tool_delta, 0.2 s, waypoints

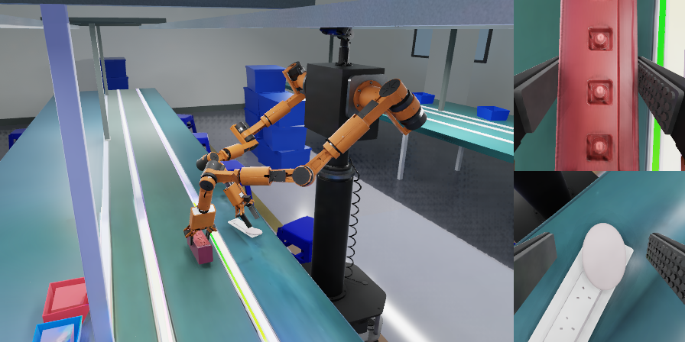R -12 774 1480, 52 83 -19, -38 3 -92, 72. L -222 759 1305, -19 89 42, 91 0 41, 54. Camera 827, 0 34 94, 100 0 0

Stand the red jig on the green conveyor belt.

R499503504501500495500 L500500500500500500488
